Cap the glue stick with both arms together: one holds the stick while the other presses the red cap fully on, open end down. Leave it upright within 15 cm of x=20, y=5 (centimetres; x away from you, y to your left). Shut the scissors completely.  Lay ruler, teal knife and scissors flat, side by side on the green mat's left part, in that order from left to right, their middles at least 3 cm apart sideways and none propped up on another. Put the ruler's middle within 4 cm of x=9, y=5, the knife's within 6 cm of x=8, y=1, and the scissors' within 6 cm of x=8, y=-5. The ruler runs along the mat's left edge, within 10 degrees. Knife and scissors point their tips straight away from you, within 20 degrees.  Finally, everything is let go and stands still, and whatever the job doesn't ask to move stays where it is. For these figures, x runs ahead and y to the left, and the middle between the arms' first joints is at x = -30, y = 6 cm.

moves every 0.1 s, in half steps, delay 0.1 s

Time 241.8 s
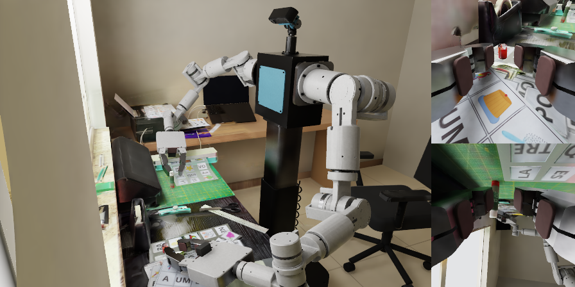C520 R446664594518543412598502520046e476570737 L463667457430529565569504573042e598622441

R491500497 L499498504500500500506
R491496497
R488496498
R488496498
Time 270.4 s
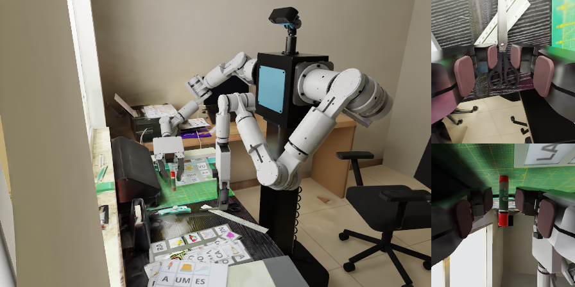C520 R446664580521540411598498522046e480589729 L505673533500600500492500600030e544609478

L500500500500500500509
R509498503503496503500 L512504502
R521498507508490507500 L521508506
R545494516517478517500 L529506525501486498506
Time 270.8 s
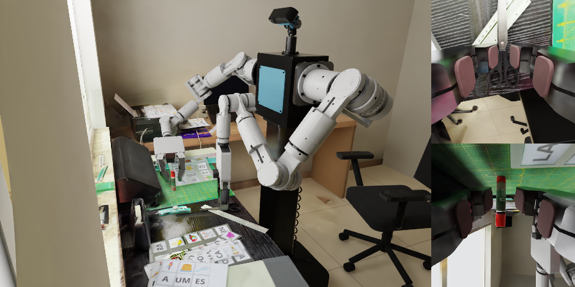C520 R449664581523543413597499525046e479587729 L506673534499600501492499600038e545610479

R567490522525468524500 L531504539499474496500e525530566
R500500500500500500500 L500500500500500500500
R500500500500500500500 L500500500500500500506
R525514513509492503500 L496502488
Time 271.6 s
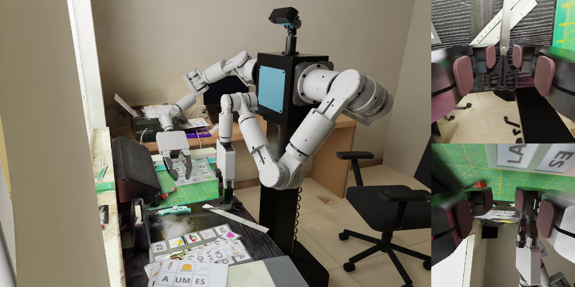C520 R461665586533559426590506544054e473577728 L508673534500600499481501598036e547612484

R588474521525440537515 L532502541504488495500
R584478515520442533512 L537500539502482494507
R586480510516440531516 L536500530502484494500e520518544
R500500500500500500512 L500500500500500500500
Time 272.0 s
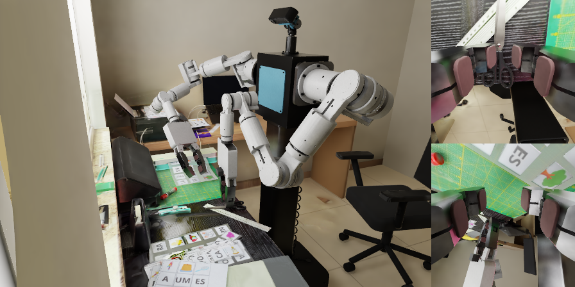C520 R480661591542578455559515580077e464567720 L513673539503600500471501596031e548613487

R500500500500500500500 L500500500500500500505
R519508519508486507500 L500502489496486499500
R513492494501492504500 L501502504
R523494502503482510500 L517500517503496497500
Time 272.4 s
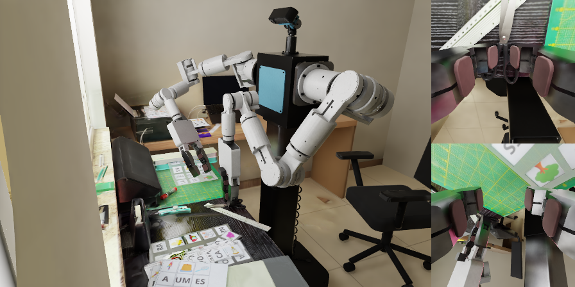C520 R481660590543578455558515580082e461565714 L513673539503600500472501596035e550615491

R552488504507464517500 L541498538504494495505
R575482497510446525514 L528500527
R585482499514436531513 L507500509
R592478493514434531510 L500500500500500500506
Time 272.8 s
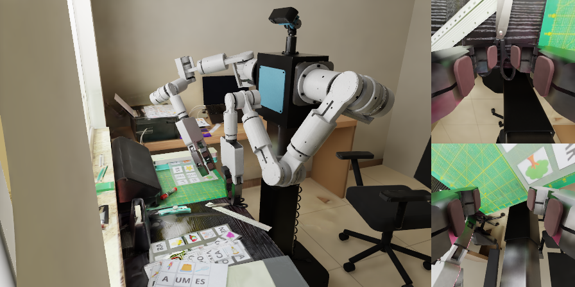C520 R495658592540589477524514596095e456559698 L517673544505600502469500595038e551616494

R594478487513434530505
R581482489514442526500
R577484487515446523500
R553490487512462515500
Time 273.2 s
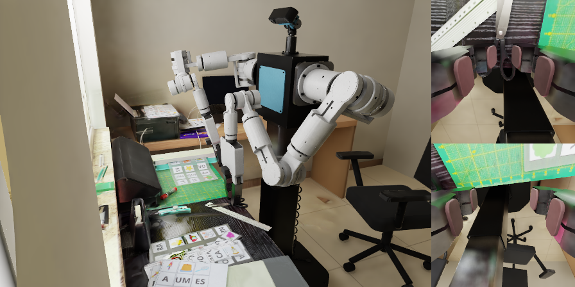C520 R512654591527596503478503598101e453550668 L517673544505600502469500595036e551616494

R533492491505478508500
R514496497503490503500e509482469
R504500499
hold
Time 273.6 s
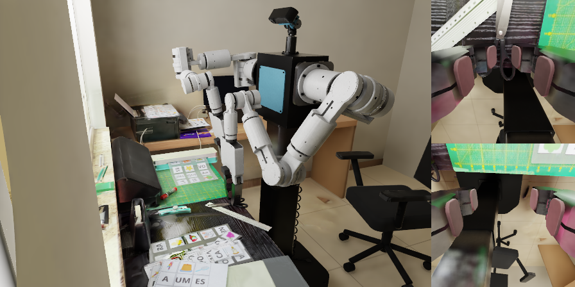C520 R516654590522597509468499595101e456547654 L517673544505600502469500595036e551616494

hold
hold
L500486500
L500474500
L482456491499504502514
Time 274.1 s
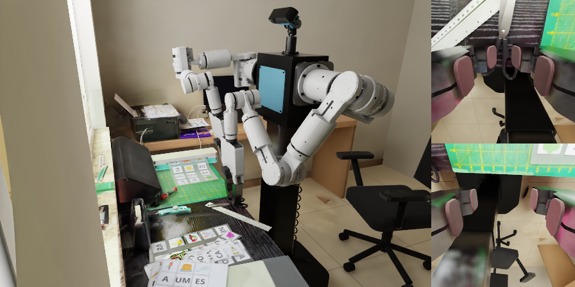C520 R516654590522597509469499595101e456546654 L518671543506600501469501595036e550614494

L466440483501508504514
L441460470500514506530
L423490460497518509532e460462441
L448510468495510507509e477478447
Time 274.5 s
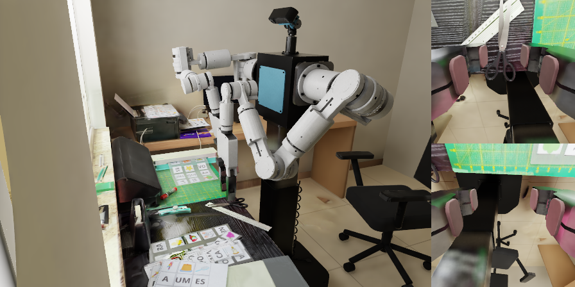C520 R516654590522597509469499595101e456546654 L507662538501600501479499598078e544609492

L480520484
L495516496
L499506497
hold
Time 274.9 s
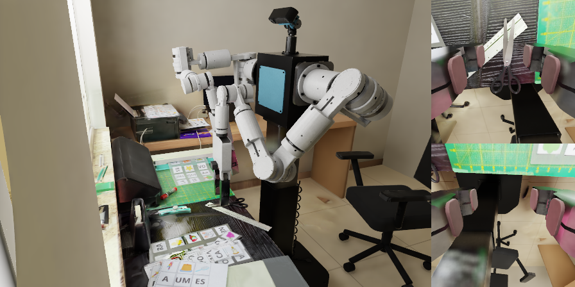C520 R516654590522597509469499595101e456546654 L504665536500600500480500598075e542607487

hold
L500500500500500500505
hold
hold
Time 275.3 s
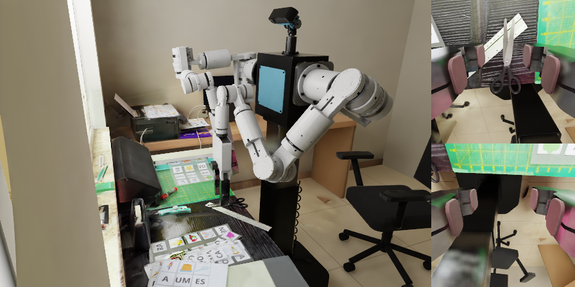C520 R516654590522597509468499595101e456546654 L504665536500600500480500598073e542607487

hold
L500500500500500500505
hold
hold
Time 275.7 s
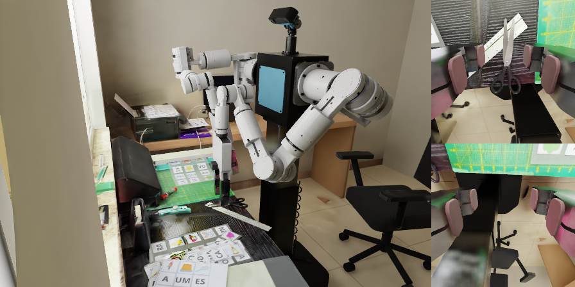C520 R516654590522597509468499595101e456546654 L504665536500600500480500598073e542607487

hold
L502500501500500500505
hold
hold
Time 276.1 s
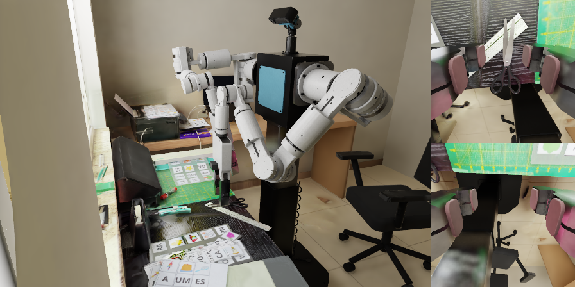C520 R516654590522597509468499595101e456546654 L504665536500600500480500598072e542607487

L500500500500500500505
hold
hold
hold
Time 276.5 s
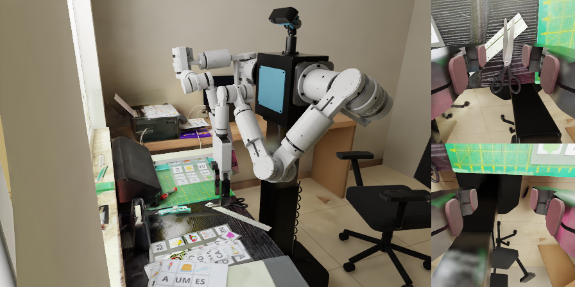C520 R516654590522597509468499595101e456546654 L504665536500600500480500598072e542607487

L500500500500500500506
hold
hold
hold
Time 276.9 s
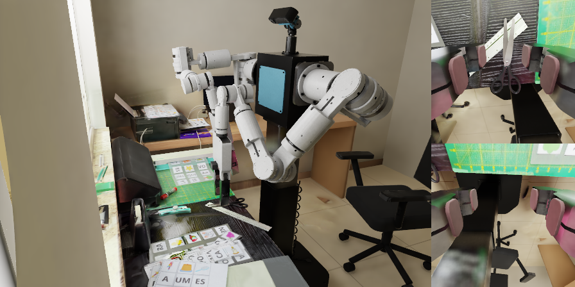C520 R516654590522597509468499595101e456546654 L504665536500600500480500598073e542607487

L500500500500500500505
hold
hold
hold
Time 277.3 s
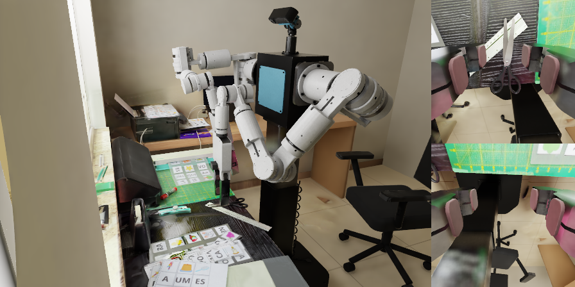C520 R516654590522597509468499595101e456546654 L504665536500600500480500598073e542607487

L500500500500500500505
hold
hold
L509498505500498500466
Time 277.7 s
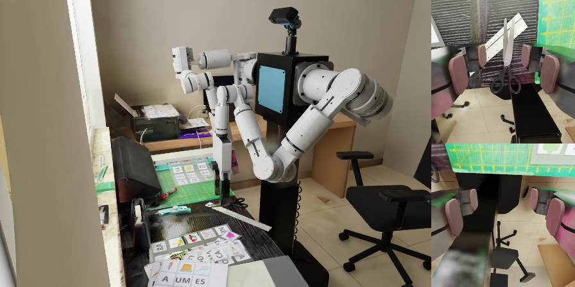C520 R516654590522597509468499595101e456546654 L504665536500600500480500598077e543608487

L517498511500494500463
L522514514500492500500
L524530517500492500507
L525536513
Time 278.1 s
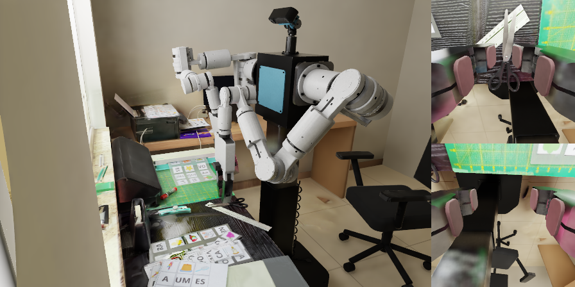C520 R516654590522597509468499595101e456546654 L508668539500600500475500597038e545610488

L524536509
L524522504501500498505
L524510504501500498505
L513504505e516514514
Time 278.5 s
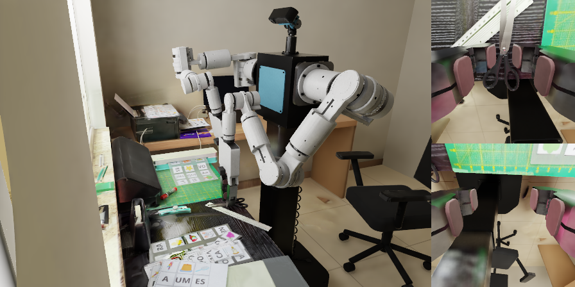C520 R516654590522597509468499595101e456546654 L513673541501600500475500597035e549614489

L504502501e510510512
L503500503500500500505
hold
hold
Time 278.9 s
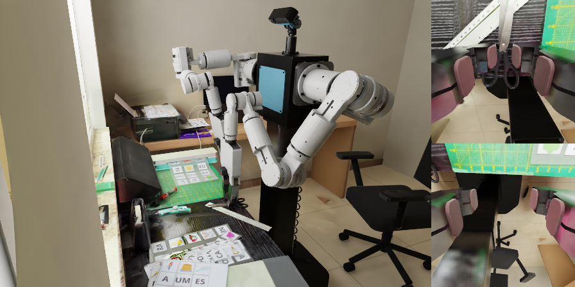C520 R516654590522597509468499595101e456546654 L513673541500600500475500597036e550615490

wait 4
L506504502
L511506504
L517506511501494496500
L525506520503490492500
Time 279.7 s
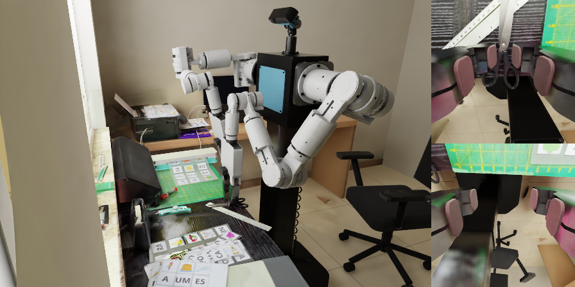C520 R516654590522597509468499595101e456546654 L514673541500600500475500597037e551616491

L500500500500500500500
L500500500500500500500
L497502508501502498505
L494498498
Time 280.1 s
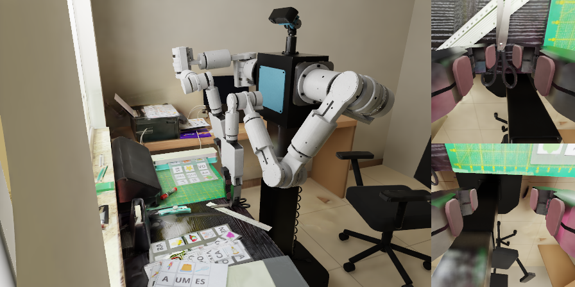C520 R516654590522597509468499595101e456546654 L515673541502600500472501596033e551616492

L488498491
L492498493
L506502506502496501500
L519506518
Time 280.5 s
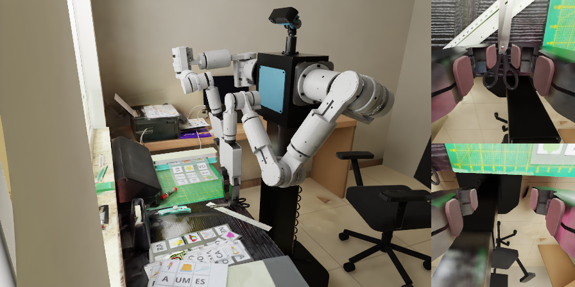C520 R516654590522597509468499595101e456546654 L515673541502600500471500596032e551616492

L520504516501496496506
L512500509503496492500
L500500500500500500500
L500500500500500500500
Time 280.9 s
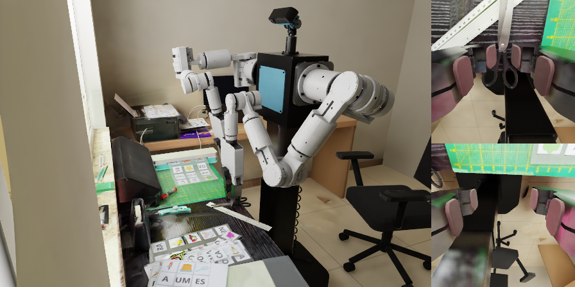C520 R516654590522597509468499595101e456546654 L517673542503600501470500595037e552616493

hold
hold
L506500506
L513500511501500496500
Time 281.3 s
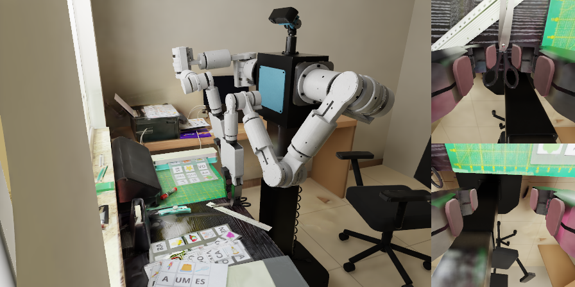C520 R516654590522597509468499595101e456546654 L517673543504600502469500595037e552616493

L509500510
L503500503
hold
hold
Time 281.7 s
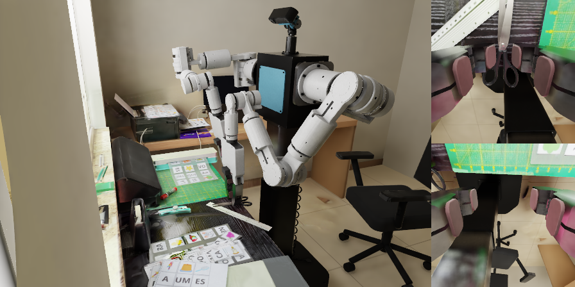C520 R516654590522597509468499595101e456546654 L518673544505600502470500595036e552616495

L494488498
L491476497
L477464494
L465456490
L434454483
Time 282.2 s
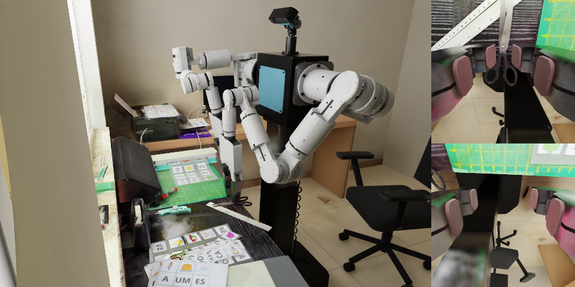C520 R516654590522597509468499595101e456546654 L514667542506600502469500595036e547611494

L410456478e436434472
L392464470502498505509e437432445
L381470457505500508509
R502500488 L382482451509500510512
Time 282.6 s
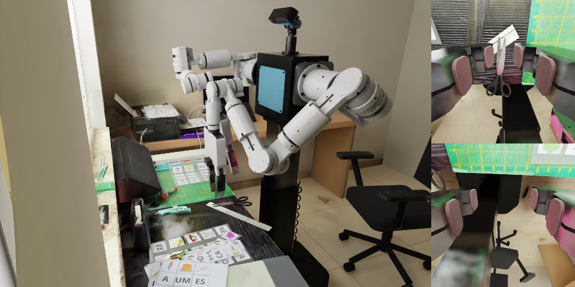C520 R516654590522597509468499595101e456546653 L493659537503600505471496596041e537601487

R506502477 L384492450510500512515
R516506449 L386496446512500513514e483460417
R523508425 L386496446512500513514e484454415
R530510405 L394494445509500512514
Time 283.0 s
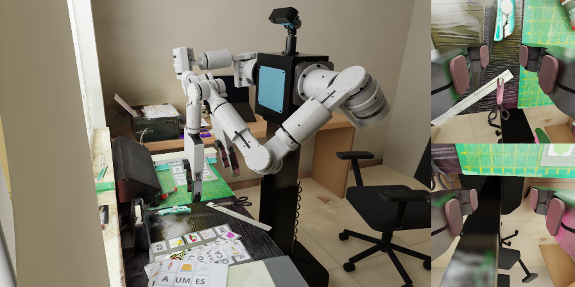C520 R518655580522597509469498595101e460547644 L469658527494599514473485595064e533593474

R534512393 L411496457507502509515
R537512386 L438496471506500506500
R537512386 L465498479503498503500e497480473
R535516404 L484500490e496482475
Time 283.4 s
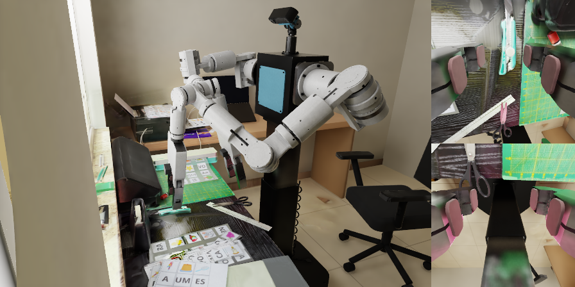C520 R524657556522597509469499595101e471551626 L455657521489597519474478594074e532588467

R532522422 L494500494
R523526459 L501500498500500500505
R527524491
R513512498e504516501
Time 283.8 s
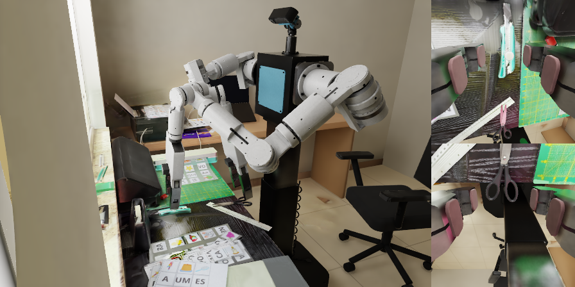C520 R528663546522597508469499595101e481559616 L454657520489598519474479594072e531586464

R504504499e497496501 Le498494493
L500500500500500500505e498494493
hold
Re496488501
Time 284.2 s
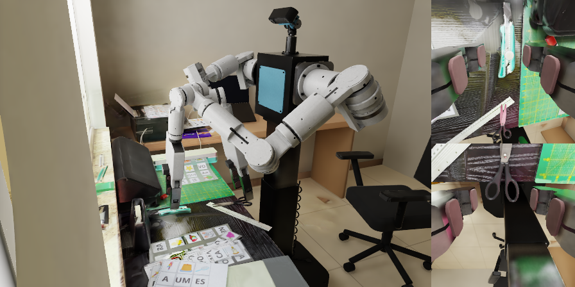C520 R528663546522597508469499595101e482562616 L454657520489597519474478594072e531585464

Re496484501 L500500500500500500505
Re496486501
Re496486501
Re496484501
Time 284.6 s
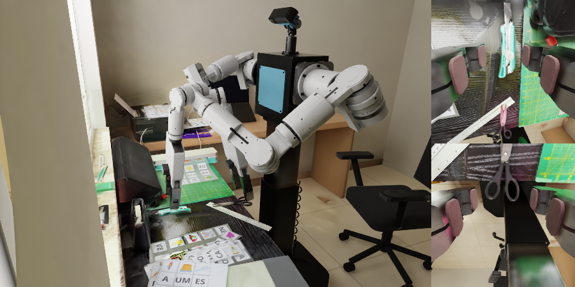C520 R528663546522597508469499595101e482563616 L454657520489598519474479594072e531585464

Re496484501 L500500500500500500506
Re496484501
Re496484501
Re496484501
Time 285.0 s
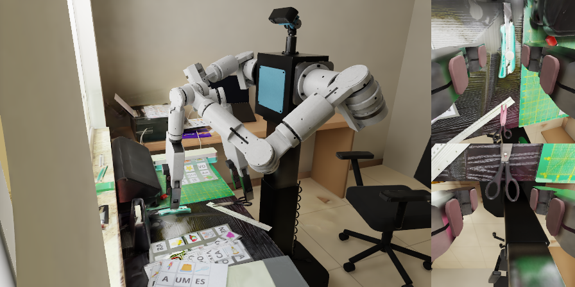C520 R528663546522597508469499595101e482563616 L454657520489598519474479594076e531585464

Re496484501
Re496484501
Re496484501
Re496484501 L500500500500500500506
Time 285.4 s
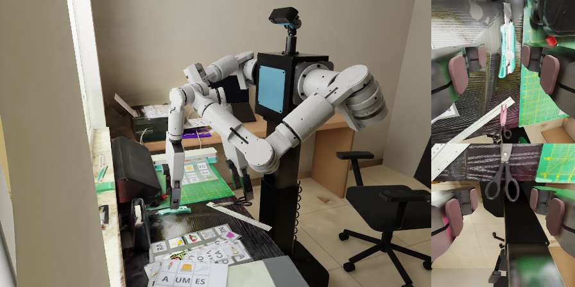C520 R528663546522597508469499595101e482563616 L454657520489598519474479594078e531585464

Re496484501
Re496484501
Re496484501
Re496484501
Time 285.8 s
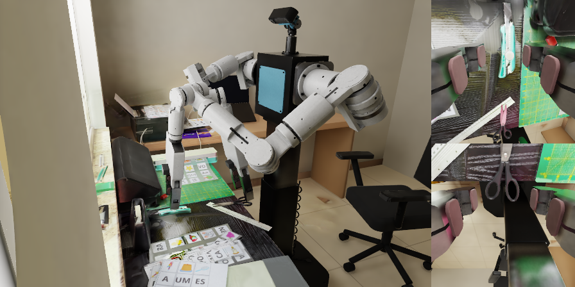C520 R528663546522597508469499595101e482563616 L454657520489598519474479594078e531585464

Re496484501
Re496484501
Re496484501 L500500500500500500505
Re496484501
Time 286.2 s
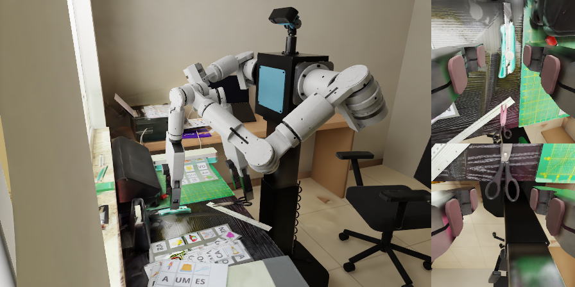C520 R529663546522597508469499595101e482563616 L454657520489598519474479594078e531585464

Re496484501
Re496484501
Re496484501 L500500500500500500506
Re496484501
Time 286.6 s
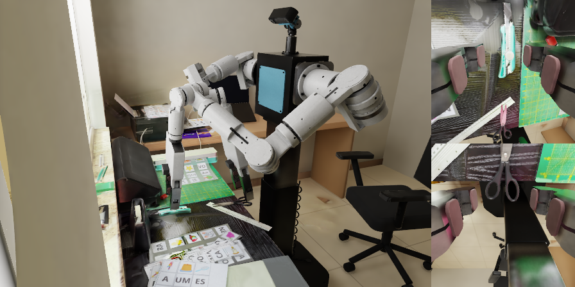C520 R529663546522597508469499595101e482563616 L454657520489598519474479594077e531585464

Re496484501
Re496484501
Re496484501
Re496484501
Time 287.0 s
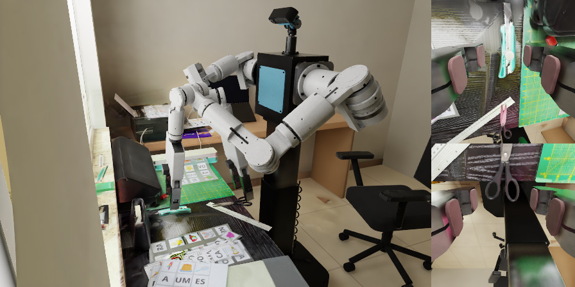C520 R529663546522597508469499595101e482563616 L454657520489598519474479594074e531585464

Re496484501
Re496484501 L500500500500500500505
Re496484501
Re496484501
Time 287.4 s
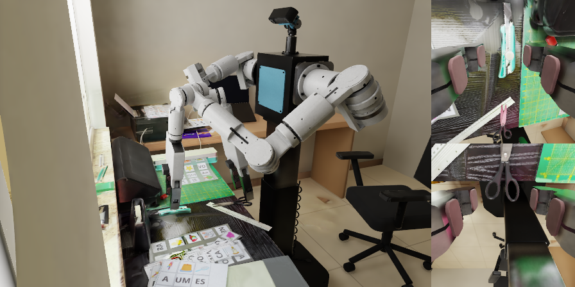C520 R529663546522597508469499595101e482563616 L454657520489598519474479594072e531585464

Re496484501
Re496484501
Re496484501
Re496484501
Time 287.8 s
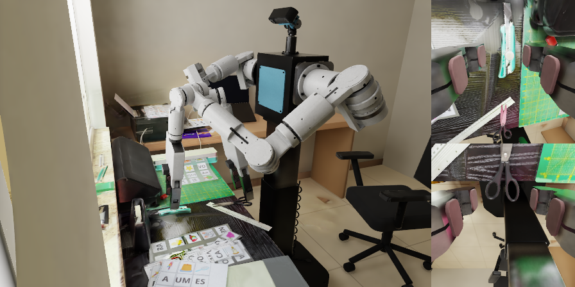C520 R529663546522597508469499595101e482563616 L454657520489598519474479594072e531585464

Re496484501 L500500500500500500506
Re493484502
Re496484501
Re496484501
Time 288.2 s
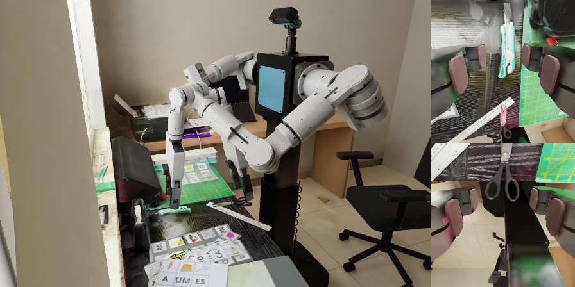C520 R529663546522597508469499595101e482563616 L454657520489598519474479594075e531585464

Re496484501
Re496484501
Re496484501
Re496484501 L500500500500500500505
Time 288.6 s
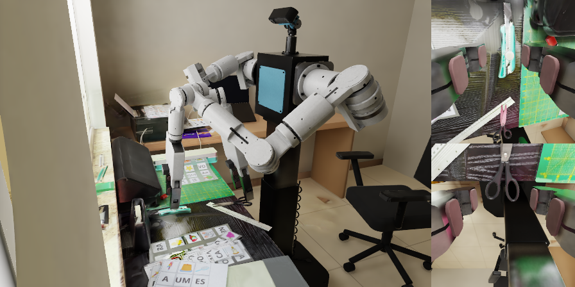C520 R529663546522597508469499595101e482563616 L454657520489598519474479594077e531585464

Re496484501
Re496484501
Re496484501
Re496484501 L500500500500500500505
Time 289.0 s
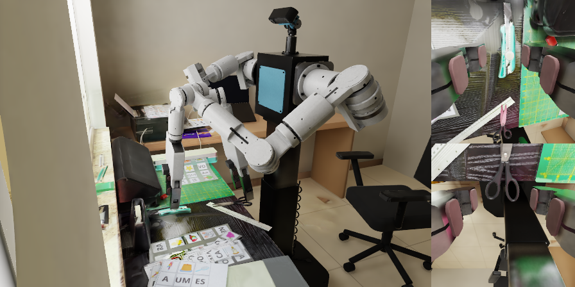C520 R529663546522597508469499595101e482563616 L454657520489598519474479594077e531585464

Re496484501
Re496484501
Re496484501
R505512498500500500490
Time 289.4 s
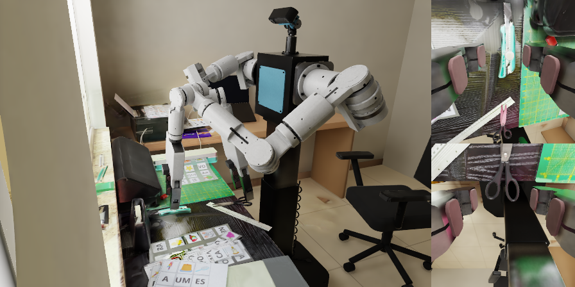C520 R529663546522597508469499595101e482564616 L454657520489598519474479594078e531585464

R510526497500500500490
R515538499
R517546500 L500500500500500500505
R515542501
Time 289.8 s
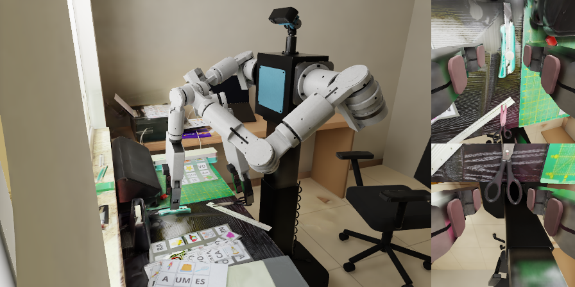C520 R530671546522597508469499595091e484570616 L454657520489598519474479594077e531585464

R514532503
R508516501
R504504501 L500500500500500500505
R502500501502500501471
